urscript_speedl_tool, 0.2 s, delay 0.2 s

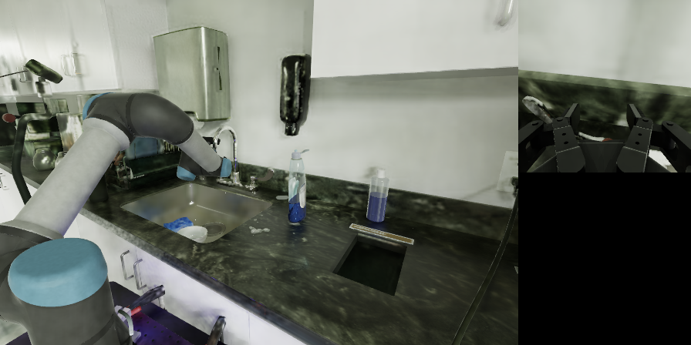R -191 319 1254, 38 56 74, 89 0 -46, 55. Camera 410, 0 28 96, 100 1 0

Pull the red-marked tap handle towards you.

speedl(in_tool([-0.030, -0.005, -0.019, 0.09, 0.00, -0.05]), a=5)
rq_move(90)
